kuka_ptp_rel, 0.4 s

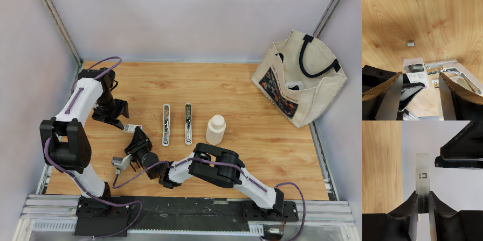R joints 75 136 72 64 37 -90, 272 200 114, 79 61 -2, 1 1 100, 15. L joints -3 98 83 -75 0 -78, 298 255 146, -1 -1 -100, 97 -25 -1, 49. Camera -174 10 970, 50 2 -86, 2 -100 -1

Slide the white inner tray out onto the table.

R: GRIP(11.7)
L: PTP_REL {A1 0.04, A2 -3.83, A3 -6.69, A4 2.92, A5 0.05, A6 -9.63}
L: GRIP(47.8)
